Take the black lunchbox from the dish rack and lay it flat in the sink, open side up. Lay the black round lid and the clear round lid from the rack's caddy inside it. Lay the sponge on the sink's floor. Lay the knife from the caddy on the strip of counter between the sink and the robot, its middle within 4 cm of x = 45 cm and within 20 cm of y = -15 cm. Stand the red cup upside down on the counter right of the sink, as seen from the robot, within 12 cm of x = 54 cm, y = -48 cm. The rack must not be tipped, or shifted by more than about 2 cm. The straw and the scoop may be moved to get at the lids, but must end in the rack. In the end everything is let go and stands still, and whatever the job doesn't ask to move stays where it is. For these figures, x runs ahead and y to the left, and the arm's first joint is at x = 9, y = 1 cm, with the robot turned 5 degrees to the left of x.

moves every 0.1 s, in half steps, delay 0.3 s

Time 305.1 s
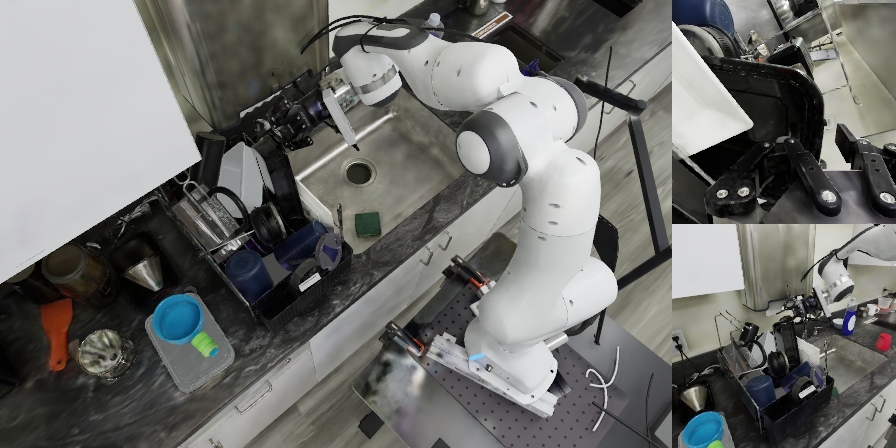C563 R457730422418524448457414527042e572651373

hold
hold
hold
hold
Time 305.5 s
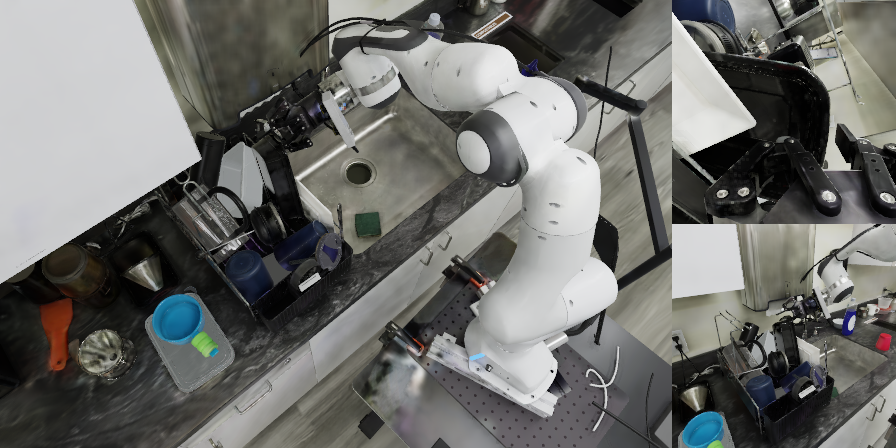C563 R457731422418524449458413527042e572652373

hold
R500498500500500500460
R500498502500500500460
R500498502500500500460
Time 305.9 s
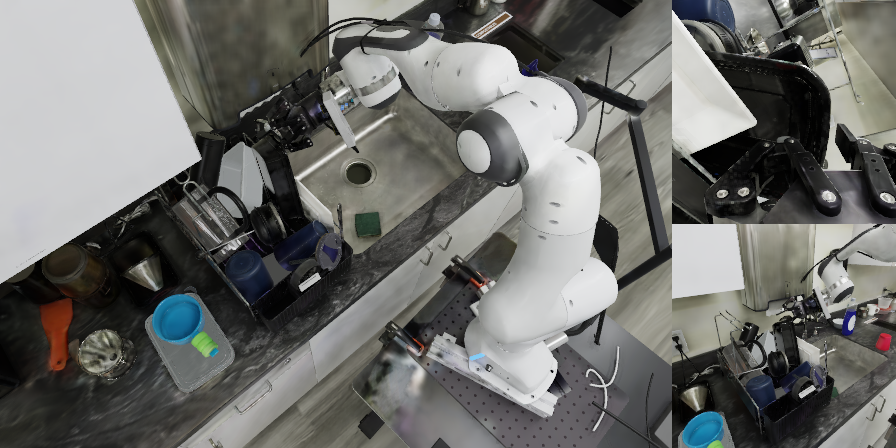C563 R457731423418524449458413527042e572652374

R500498502500500500470
R500498502500500500479
R500498502500500500488
R500498502500500500489
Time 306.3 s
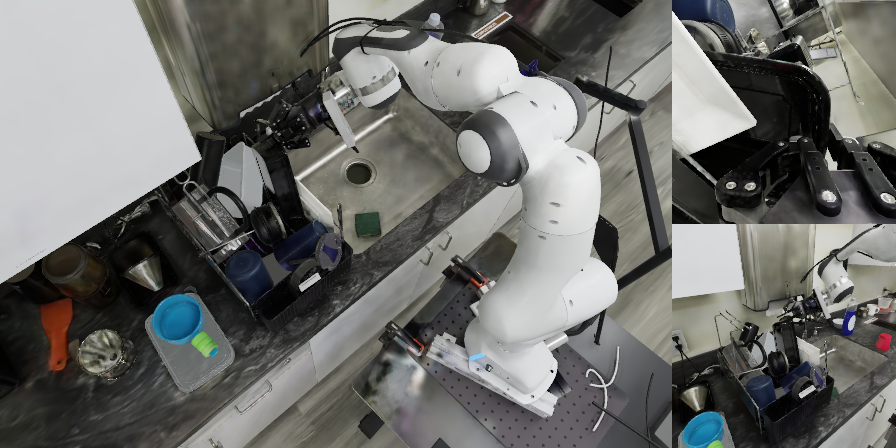C563 R457731423418524449458413527017e572652374

R500498500500500500489
R500498500500500500489
hold
hold
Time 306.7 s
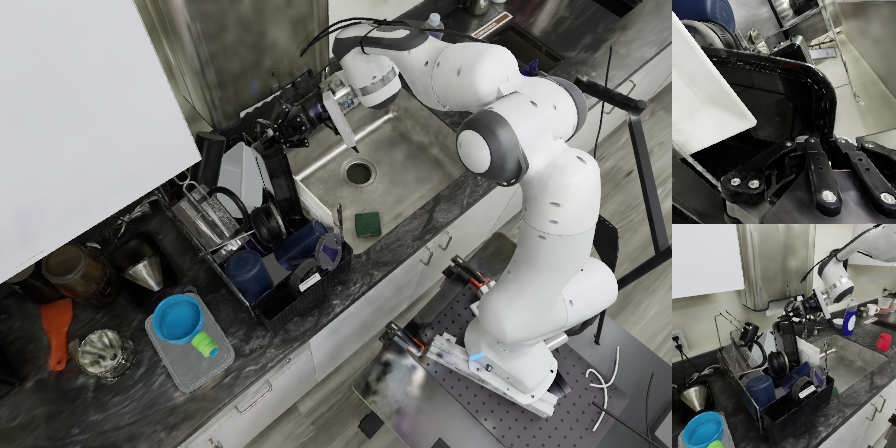C563 R457731423418524449458413527011e572651373

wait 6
R502452496
R506404492
R510360488
R514334480
R520326476
R524330474
R532330486502498496490
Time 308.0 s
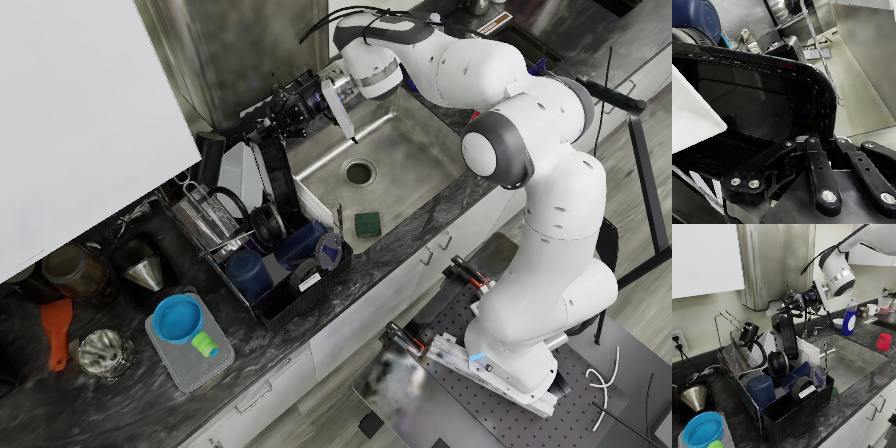C563 R456722424417524449459413526011e573649371

R544340489504496492490
R568402503512492482490
R590460515520488472490
R586500519520486472490
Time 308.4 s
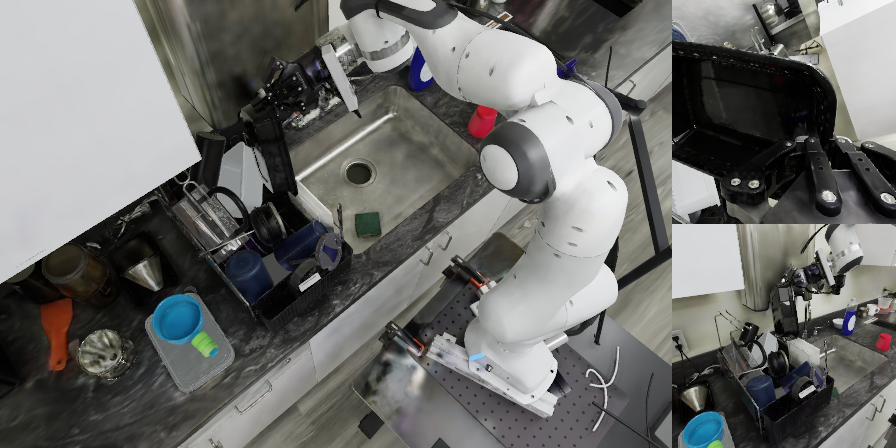C563 R457693422417524450459412525011e577642360

R590518525522486470490
R592526527524484470490
R582524523522484472490
R584528523524484470490
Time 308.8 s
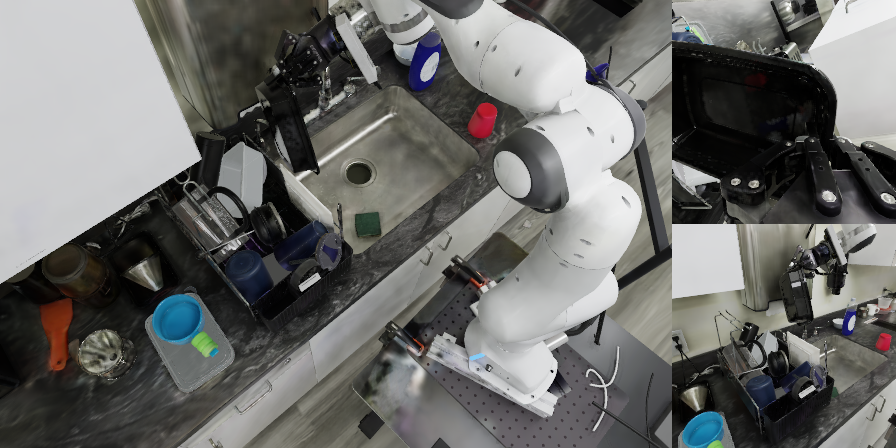C563 R467684424421536451451414515011e581638355

R586536525526482470490
R576534521524484472490
R576544521524482472490
R578554523526482472490
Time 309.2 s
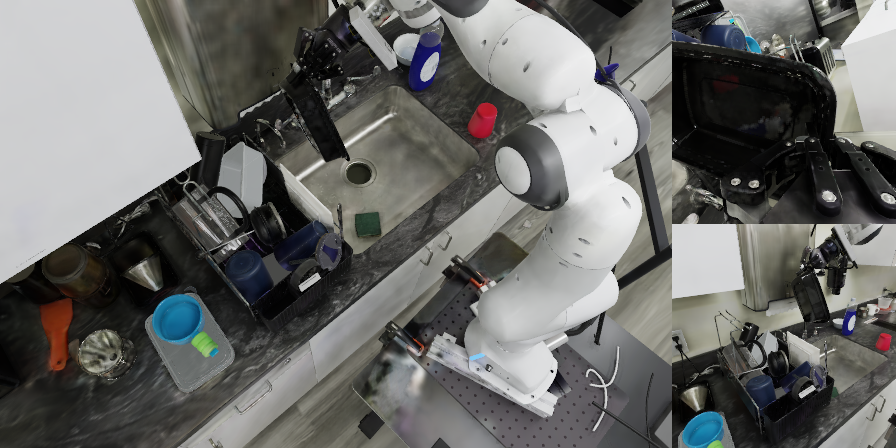C563 R478687429429552452440420502011e582638356

R572554519524482474490
R570562519526484474490
R566572521526484472490
R562576521528486472490
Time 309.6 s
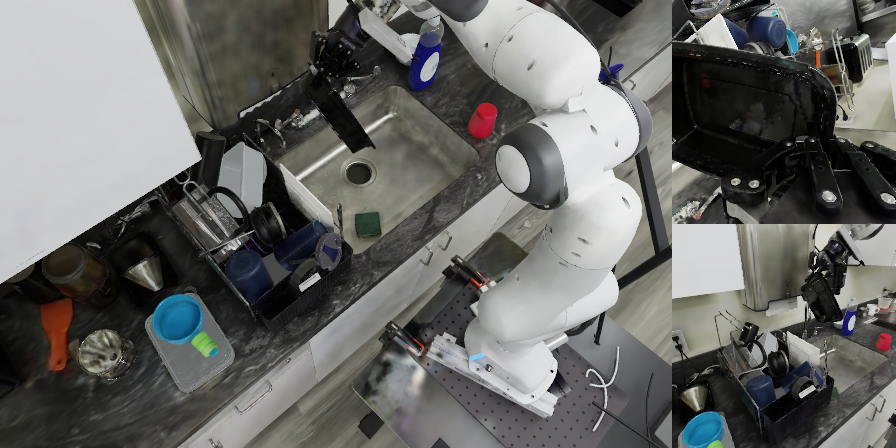C563 R488693433439566456431428489011e582638356

R556586521528486472490
R554594519528486472490
R554600519528486472490
R542576510522488480490
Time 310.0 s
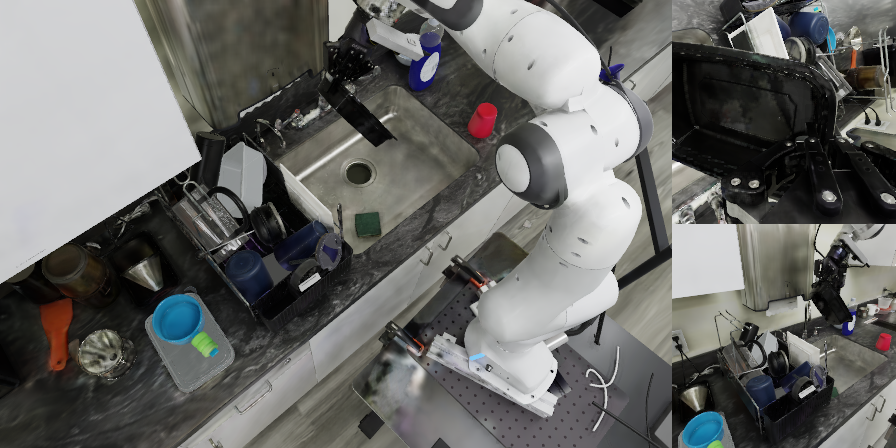C563 R496702437450577461425439476011e582638356

R544576511522488480490
R548578513524488478490
R556590517528486474490
R546570509522488480490
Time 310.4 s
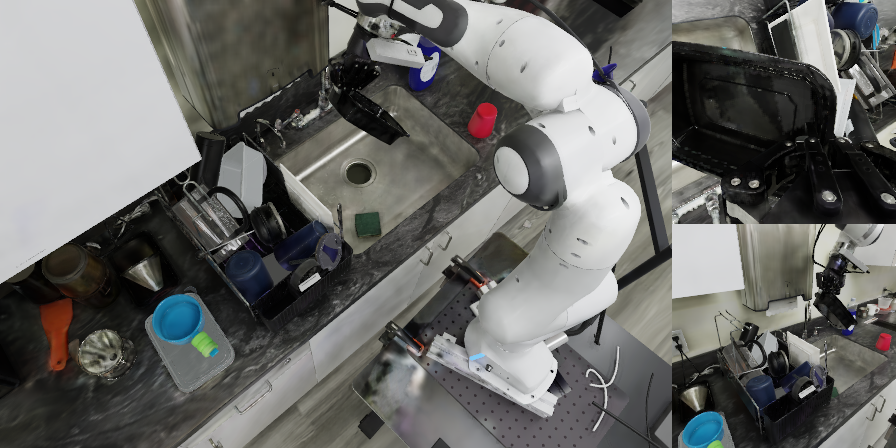C563 R501714440460586467420450466011e581638356

R548570507524488478490
R552574511526488478490
R558584513528486474490
R548564505522488480490
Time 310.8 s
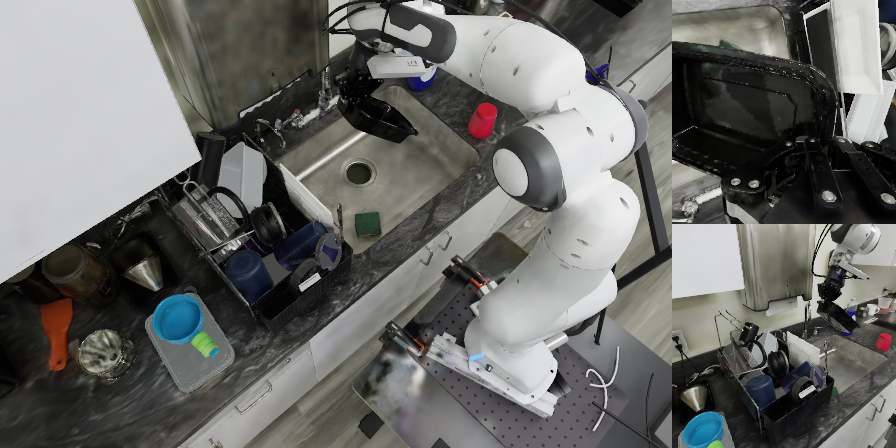C563 R505725443469592475418461458011e581638355

R548566505522486478490
R552570509524486478490
R556580513528484474490
R546562507522488480490
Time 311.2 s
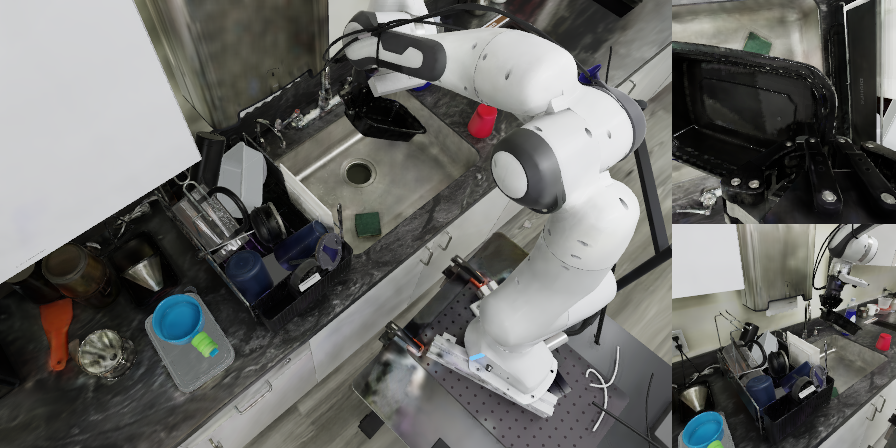C563 R510736446479596483417473452011e580638355

R546566507522488480490
R548570511524488478490
R552582517526488474490
R540566510520490480490
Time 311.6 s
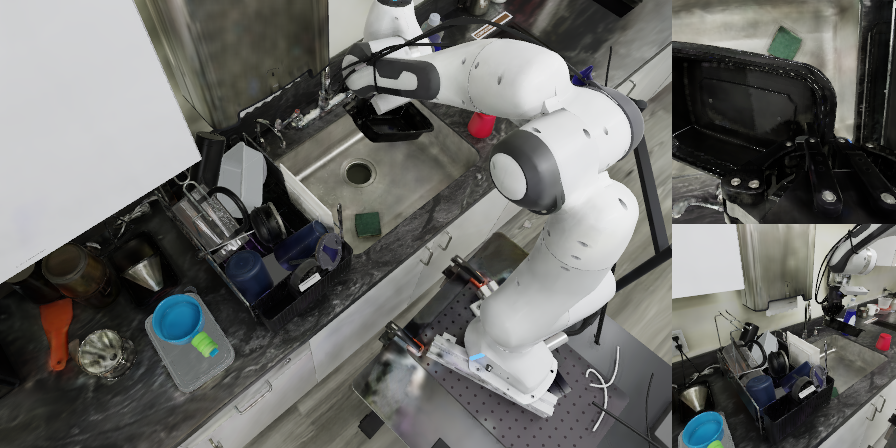C563 R516746448488599493418486445011e579638355

R536570510520490480490
R538574514520490480490
R542584516524488478490
R534572512518490482490
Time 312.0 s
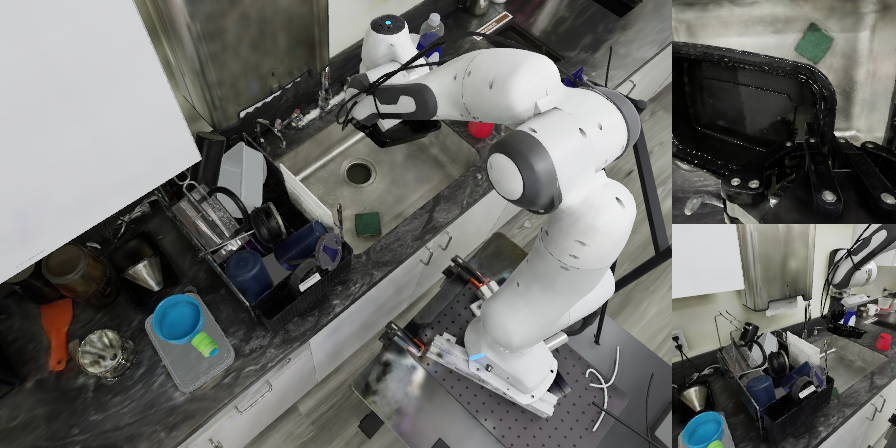C563 R521756450497600503420500440011e578639355

R530576510516492482490
R530578512516492484490
R530588514518490482490
R524574510516492486490
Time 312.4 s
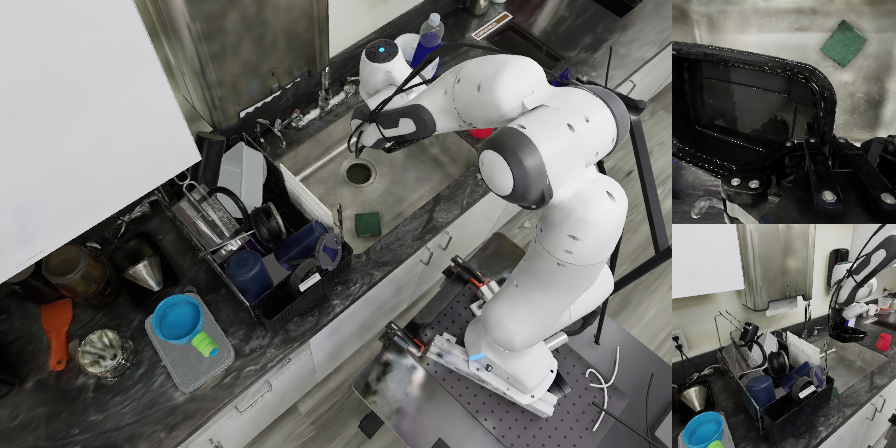C563 R526767453505599512423512438011e576641358

R520578508512492488490
R518582508512492490490
R520590510512492488490
R516576506510492490490
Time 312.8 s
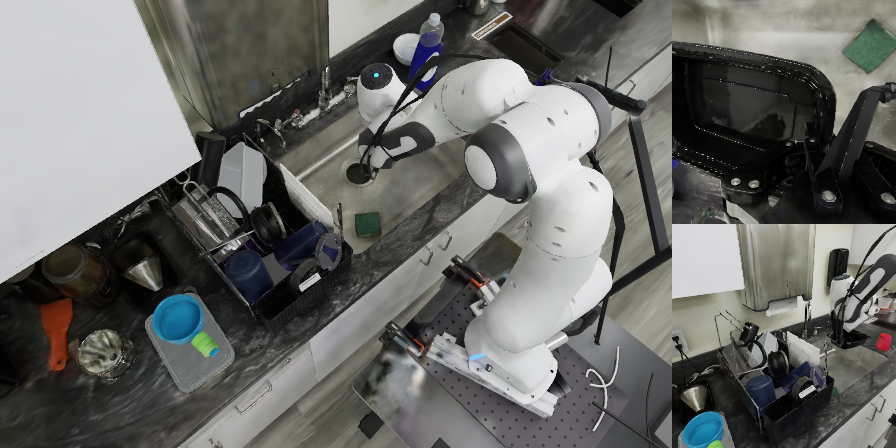C563 R530778455511597520425521437011e572644363

R512580504508494492490
R508584506506494494490
R508592508506494494490
R506576510506494494490
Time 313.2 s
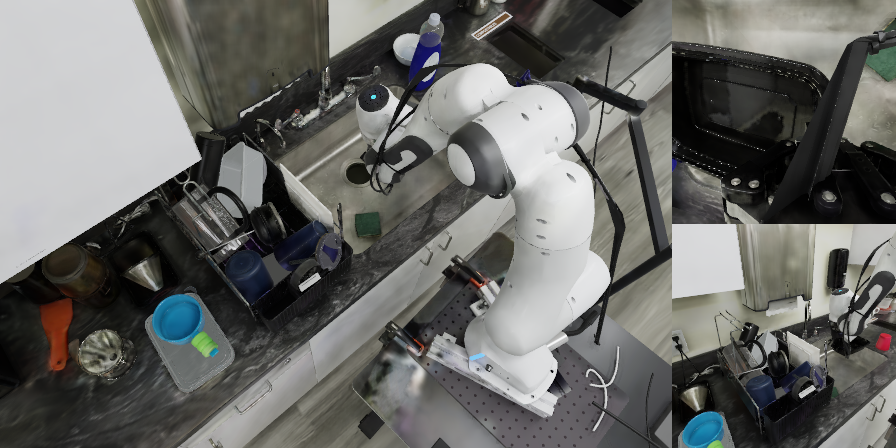C563 R532790455515596524427527437011e568649367

R502580514506494496490
R500584516504496496490
R498592516504496496490
R500598516504496496490
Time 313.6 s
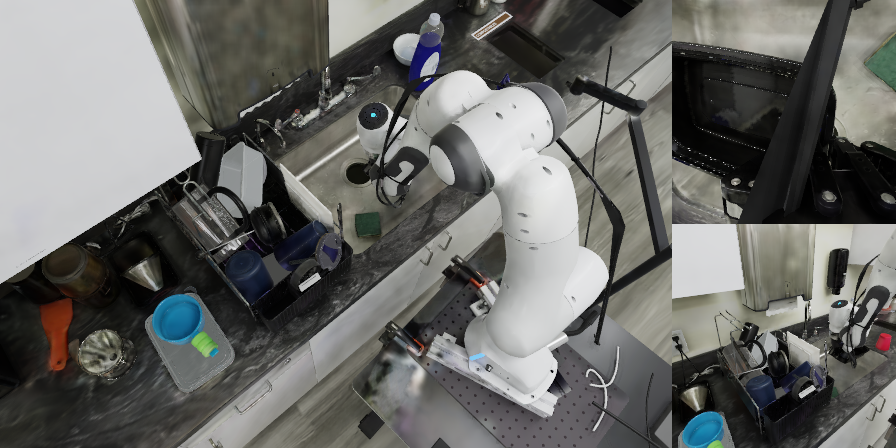C563 R534802455516595525428529437011e562655372

R498602514504494496490
R498576514504494496490
R498566514504494496490
R498558516504494496490
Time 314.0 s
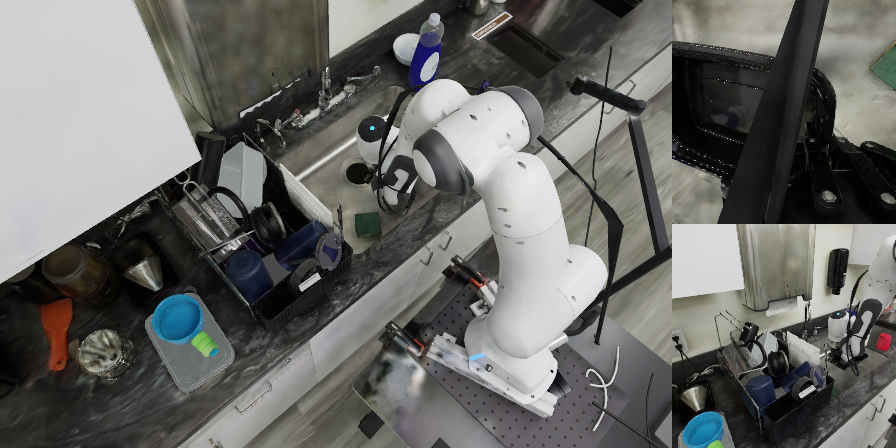C563 R534814455516595525428529437011e557663377

R498542514504494496490
R498542512504494498490
R498540512504494498490
R500540510504494498490
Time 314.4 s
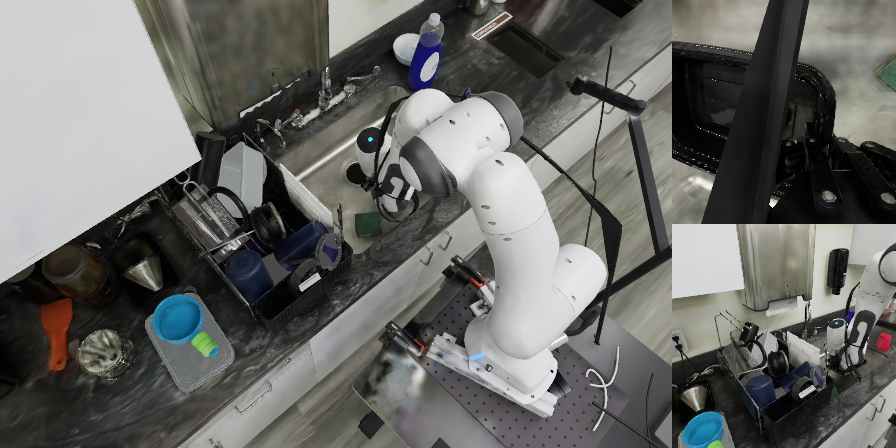C563 R534824455516595525428529437011e553671380

R500534510502494496490
R500530508502494496490
R498526508502496498490
R498526508
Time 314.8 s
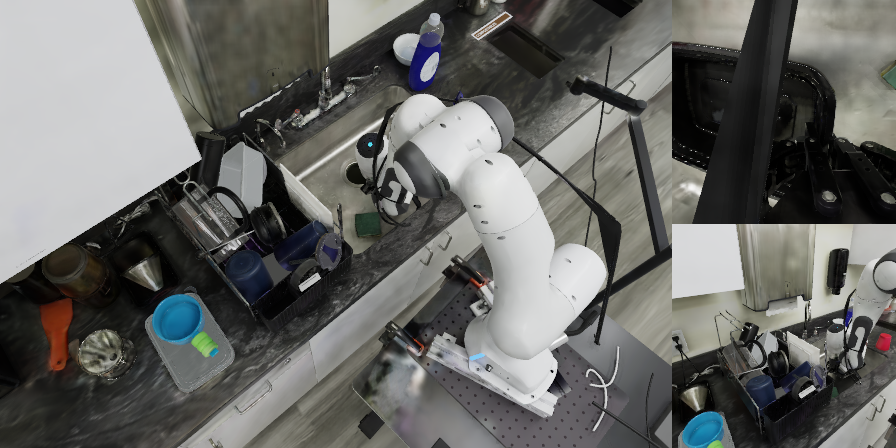C563 R534829456516595526428529437011e551675381

R498526506
R498528506502494498490
R500522506502494498490
R500516506502496498490
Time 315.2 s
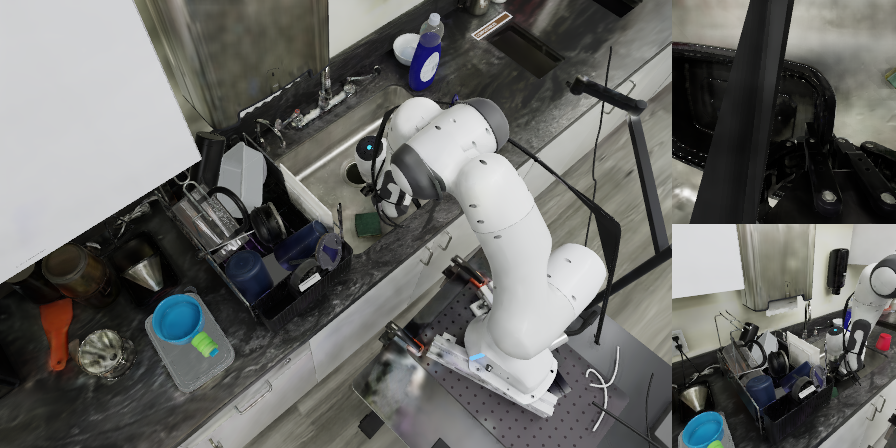C563 R534832456516595526428529437011e550678382

R500510506
R500506506
R500506504502496498490
R500506504502496498490
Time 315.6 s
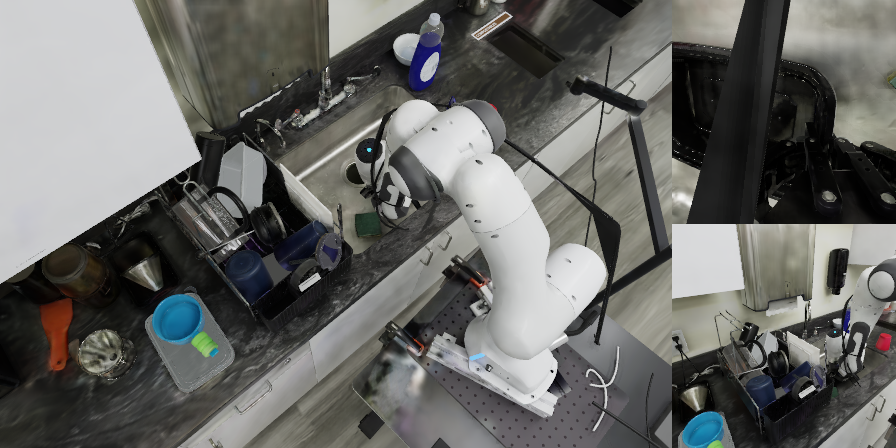C563 R534835456516595526428529437011e549680383

R500506504502496498490
R500504502
hold
hold
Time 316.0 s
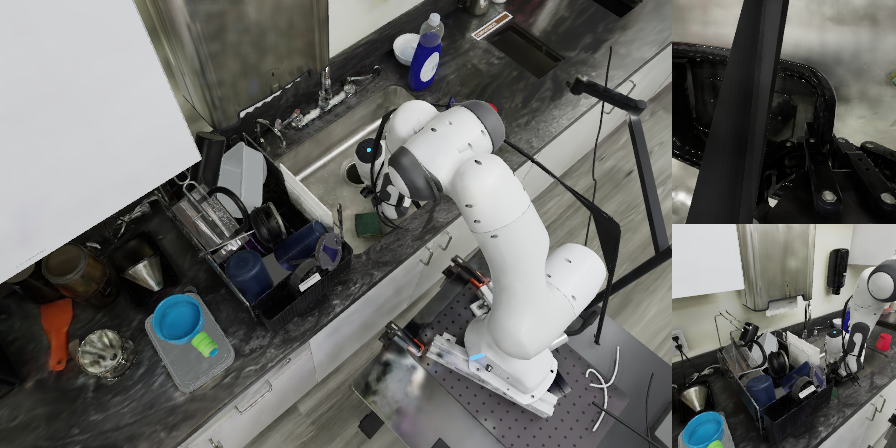C563 R534835456516595526429530437011e549681383

hold
hold
hold
R500500500500500500532
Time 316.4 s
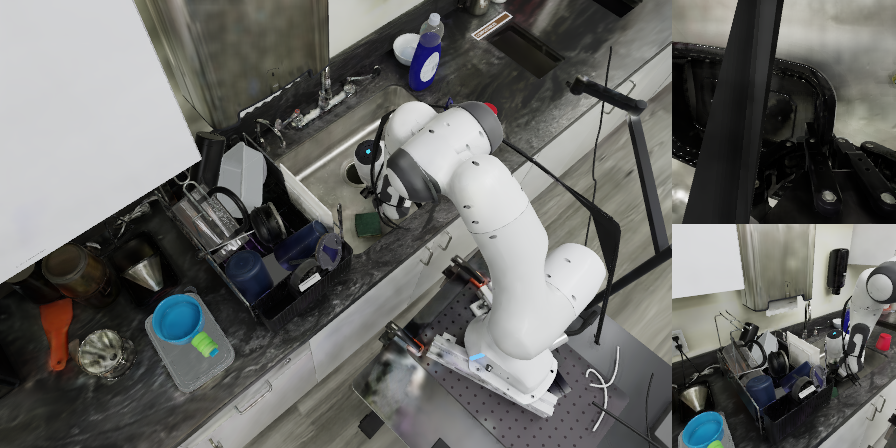C563 R534835457517595527430531436011e548681383

R500500500500500500532
R500500500500500500531
R500500500500500500522
R500500500500500500513
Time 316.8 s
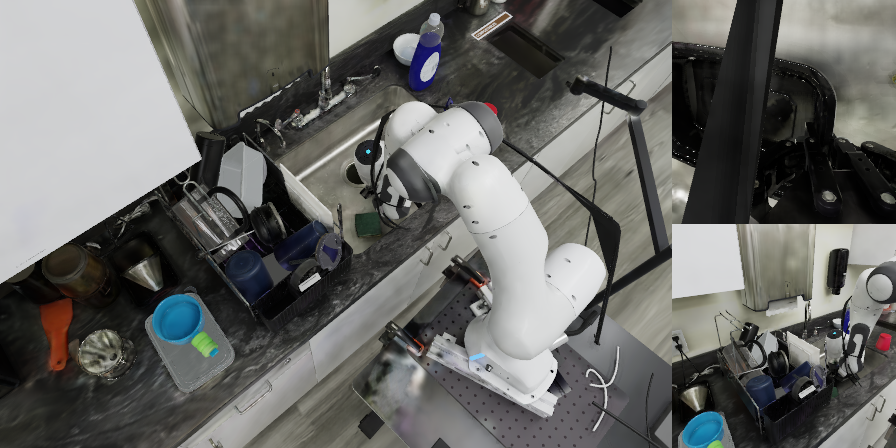C563 R534835457517595527430531436015e548681383

R500500500500500500505
hold
hold
hold
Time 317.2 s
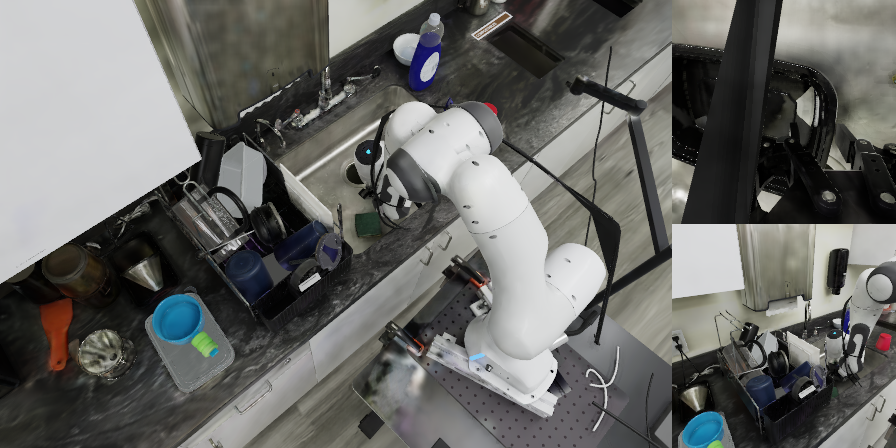C563 R534836457517595527430531436042e548681383

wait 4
R492454486
R484408472
R481368450490498498500
R485338424482496494500
R499368426480498492500
R505366412472496492500
R509370398464494492500
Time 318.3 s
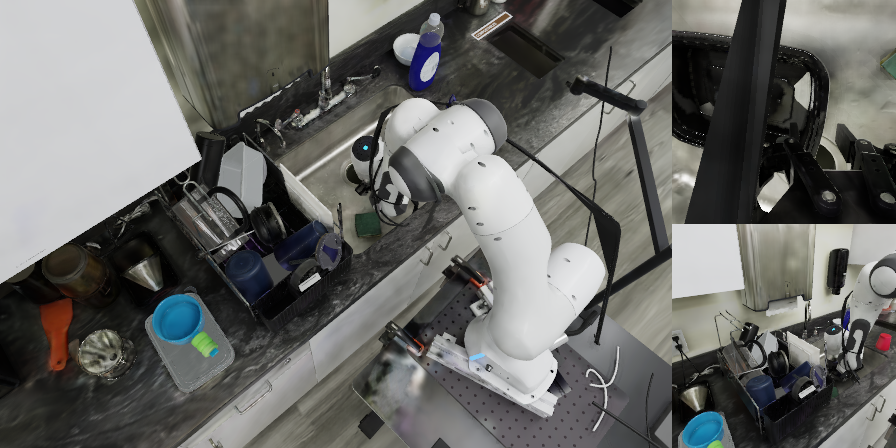C563 R530827456516595528430531435042e550675380

R505362386458492494500
R507390406468492498500
R505384402468490498500
R505382392468488504500
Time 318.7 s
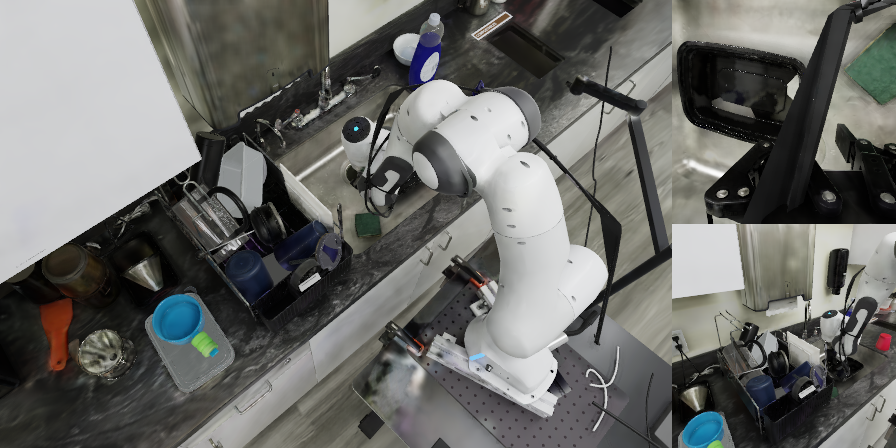C563 R527810448519596519432527432042e558660374

R497370378466484512500
R501396400474488512500
R503388396478484518500
R501384388480480526500
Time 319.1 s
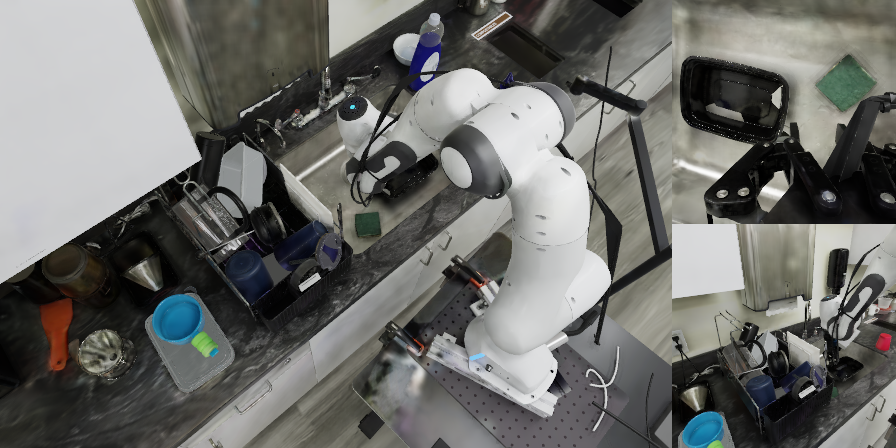C563 R524794439518598508435518426042e566650367

R495378376482476536500
R505404398488482528500
R507402396492480532500
R505406394494480536500
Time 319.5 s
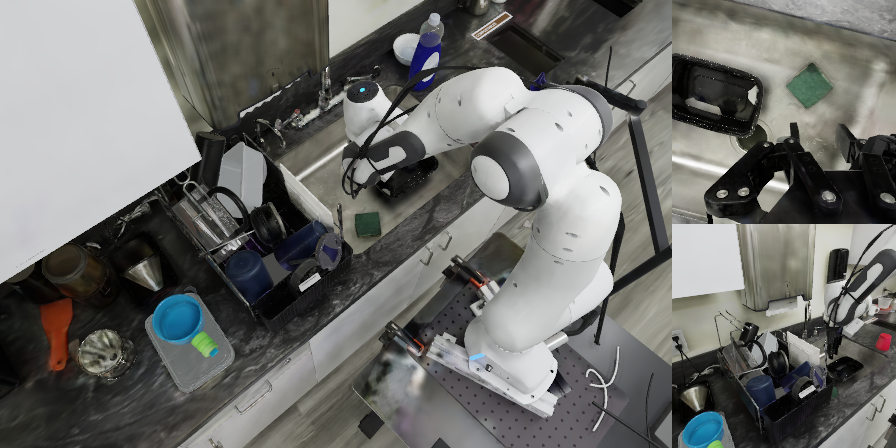C563 R520780429507600500439504421042e574641357

R497400390493478544500
R497398394499476550500
R495400394501476552500
R493404394503476552500
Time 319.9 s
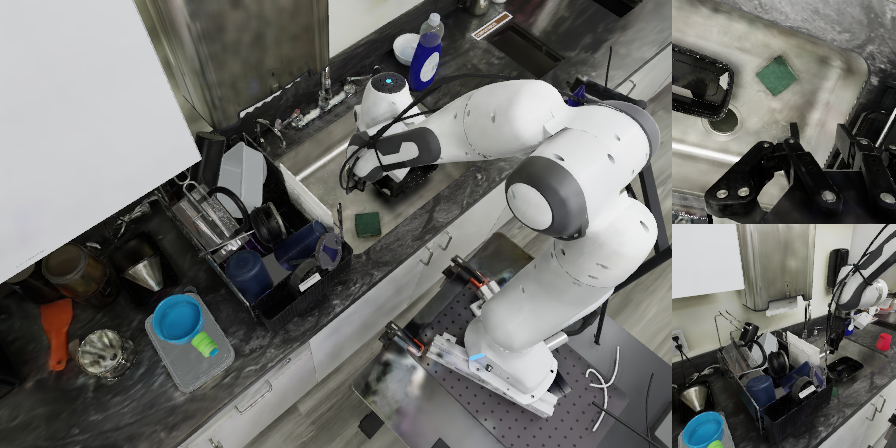C563 R517766418490599496447491416042e582634342

R491406394503476552500
R489408392501476554500
R487406392501476556500
R487410396501476556500
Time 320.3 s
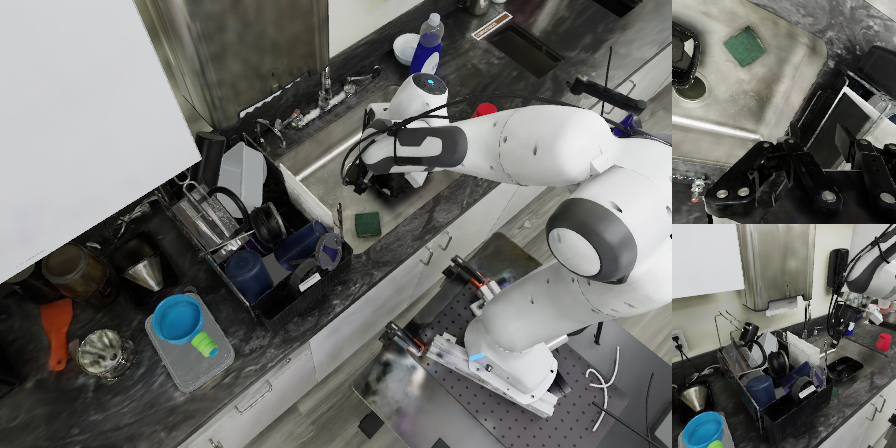C563 R515754409469595495457482412042e590631328

R485412400503478554500
R487422408503480550500
R487430416503482544500
R493452434502486532500
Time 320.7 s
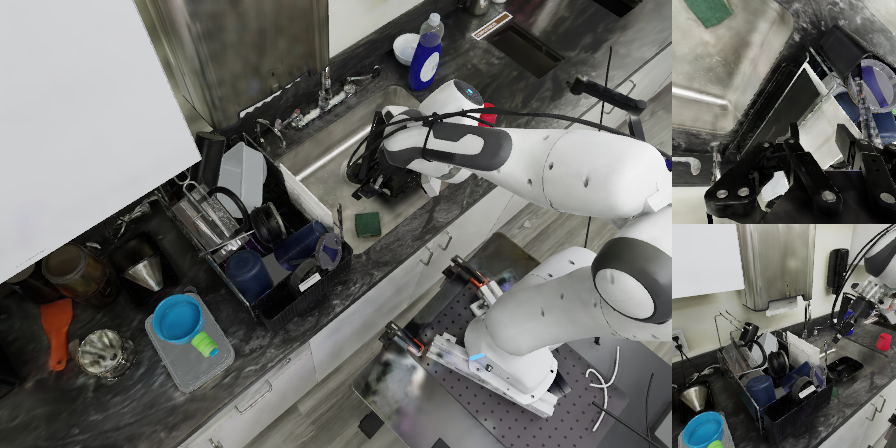C563 R512740398445583492472473408042e603632314

R497468450500490522500
R498482462500492516500
R496488470500492512500
R496490472500494512500
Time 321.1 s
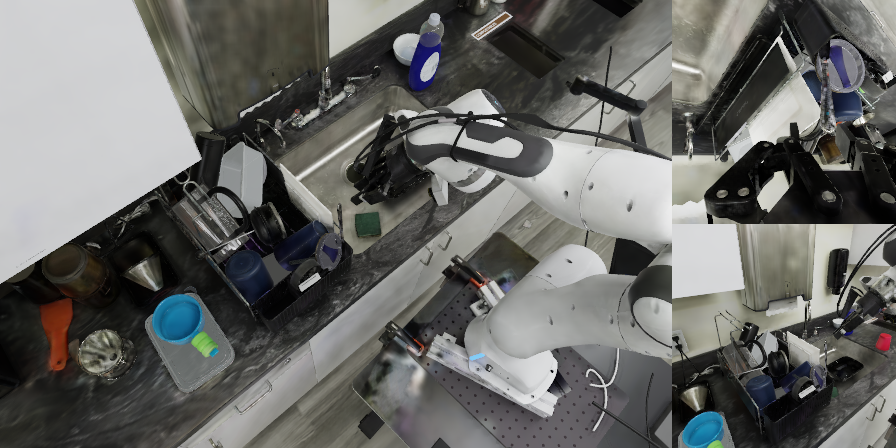C563 R510732390433574490482471406042e612634307

R496490472498494510500
R498492478498496508500
R500492484500496506500
R500494492
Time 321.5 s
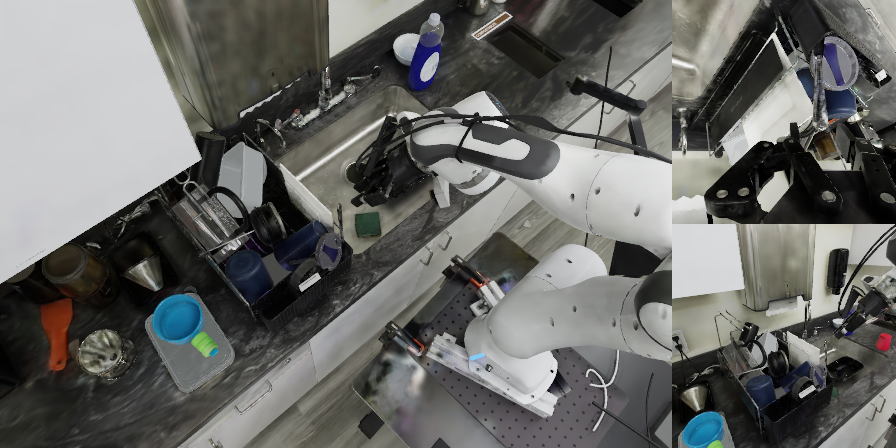C563 R510731389432572489484471406042e613635306

hold
hold
hold
R500502502
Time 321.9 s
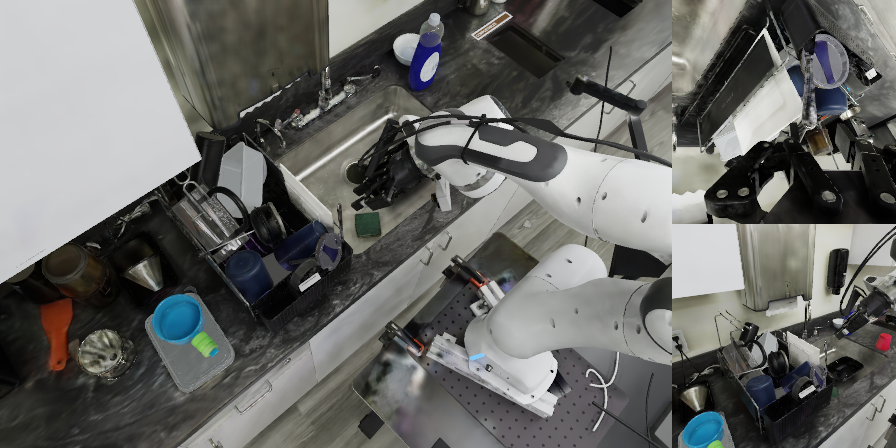C563 R510730386429569487488470405042e615636304

R500502502
R500502502
R500502502
R500502502
R500502502
R500502502
R482520500
R468532498498500498500
R468534498
R466540504
R466536510
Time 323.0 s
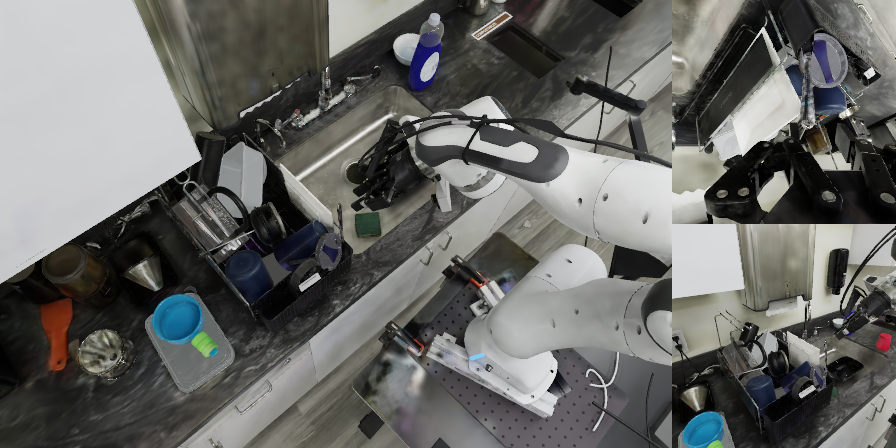C563 R509730385429569487488469405042e615636304

R466532514
R468526514504504496500
R474520516
R476518516
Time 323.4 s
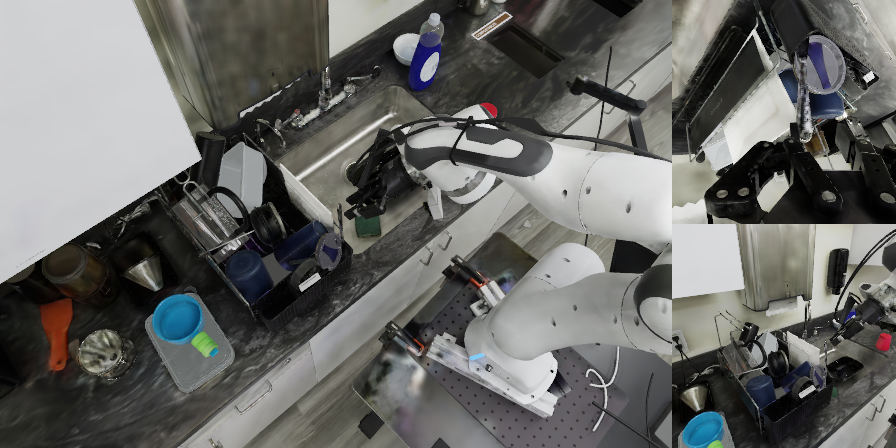C563 R506735383429568484489467406042e613634308

R476516516
R476516516
R476518516
R478516516
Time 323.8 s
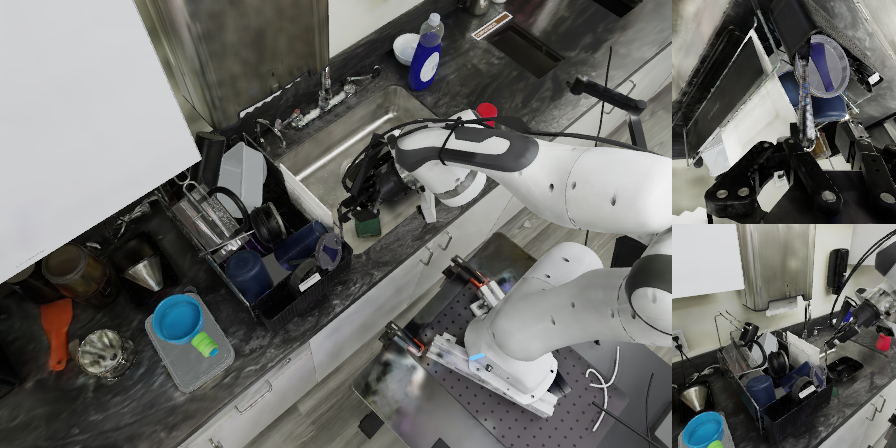C563 R503738382429568484489467406042e610633311

R482514516
R486510516
R488506516
R488504516
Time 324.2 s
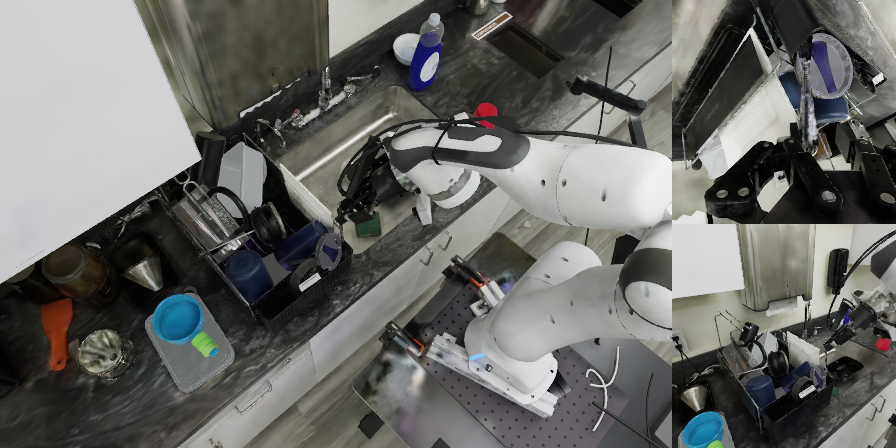C563 R501740382429568484489467406042e608632314

R490502516
R490502512
R494504508
R498502504
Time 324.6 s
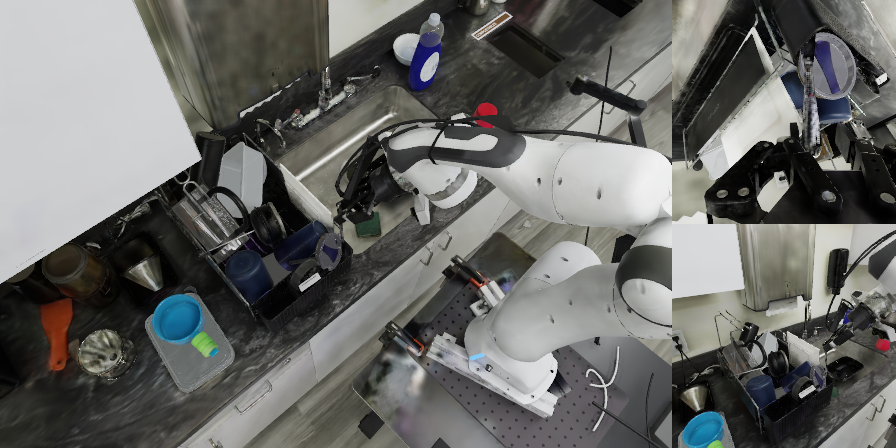C563 R500740383429569485488467406042e607632315

hold
hold
R502498500498500500460
R502498500498500500460
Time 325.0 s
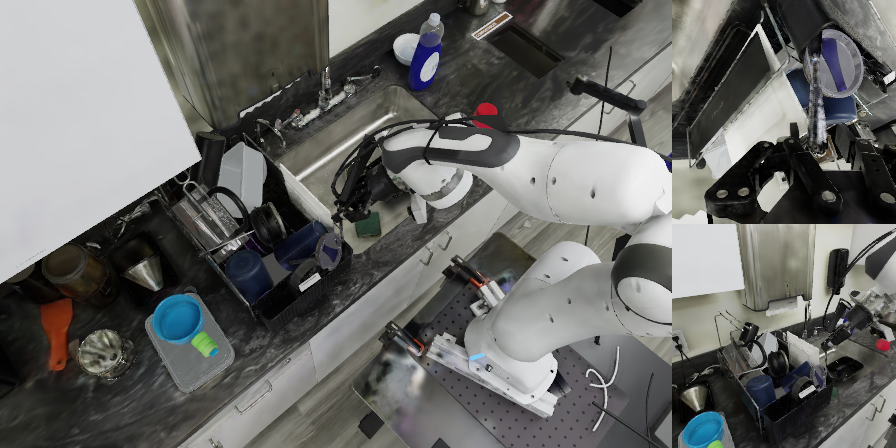C563 R499741384430570487487469406042e606632315

R502498500498500500460
R502500500498500500469
R502500500498500500479
R502500500498500500480
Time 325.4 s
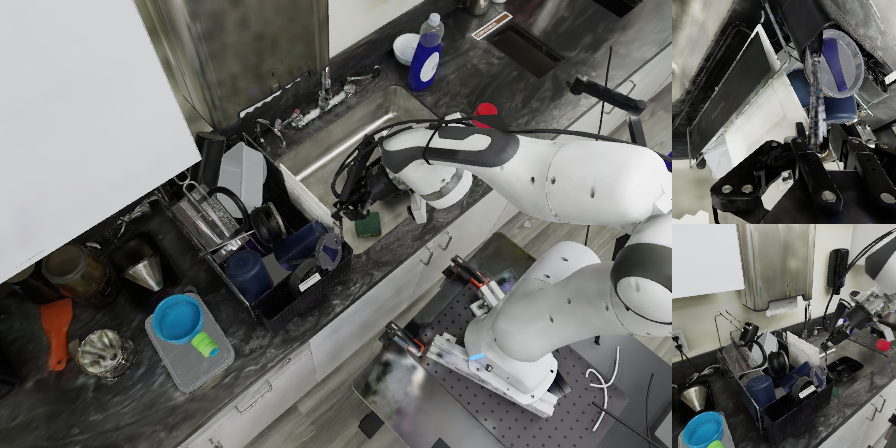C563 R499741384430570487487469406026e606632316

R502500500498500500480
R502500500498500500480
hold
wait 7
R498456512
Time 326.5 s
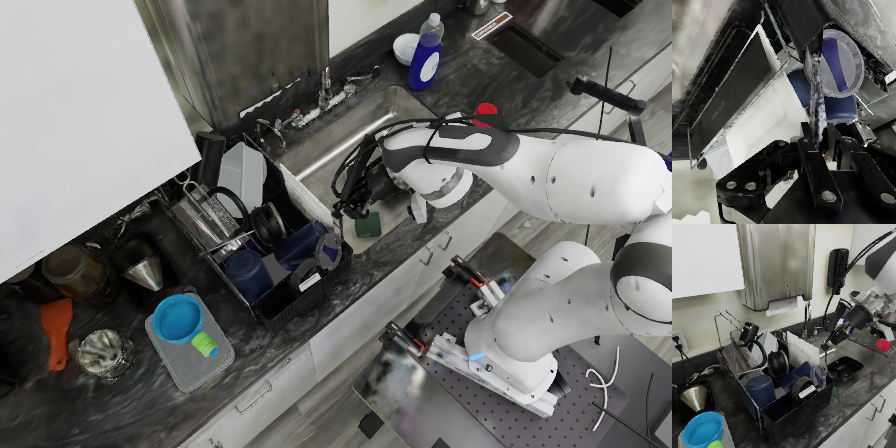C563 R499741384430570487487469406020e606632316

R494410528
R492370542
R491344550
R493338548
R493340544
R518366542504494492490
